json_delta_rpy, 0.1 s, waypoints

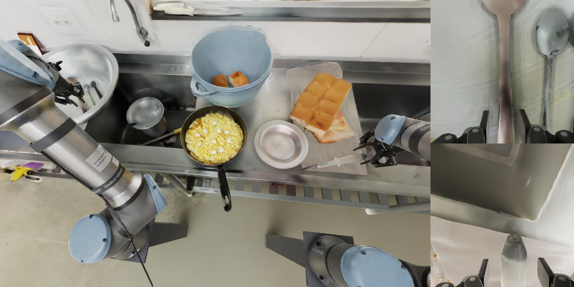R 374 -501 27, -10 32 -94, -96 -30 0, 55. L 543 760 33, 3 2 -100, 65 -76 0, 34. Camera 66 -3 763, 39 10 -91, 11 -99 -6

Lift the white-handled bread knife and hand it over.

{"right": {"position": {"x": -1.0, "y": 1.2, "z": -2.4}, "rotation": {"roll": 0.2, "pitch": 0.2, "yaw": 0.7}, "grip": 0.17}, "left": {"position": {"x": 0.3, "y": 0.0, "z": 0.1}, "rotation": {"roll": 0.2, "pitch": 0.2, "yaw": 0.0}}}
